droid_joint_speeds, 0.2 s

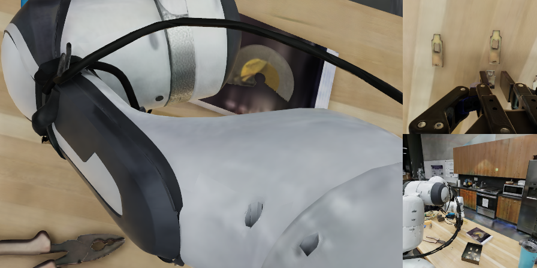R joints 8 15 4 -117 -1 130 103, 568 122 13, -4 -1 -100, 100 0 -4, 22. Camera 297 206 695, 27 -27 -92, -7 -96 26

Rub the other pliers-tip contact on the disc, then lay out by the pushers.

[-0.02, -0.18, 0.02, -0.02, 0.00, -0.16, -0.12, 0.64]
